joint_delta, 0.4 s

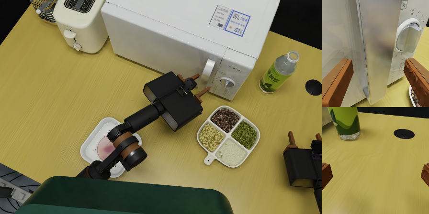R joints 79 -92 76 120 -28 -26 -156, 347 -420 68, 93 2 -38, 1 -100 -3, 72. L joints -97 -116 148 -101 23 41 2, 457 -105 142, 64 -72 -27, -75 -67 0, 40. Camera 123 -21 886, 32 3 -95, 9 -100 0

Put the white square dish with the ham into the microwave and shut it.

R498504503501504502501500 L490490492522498491500477
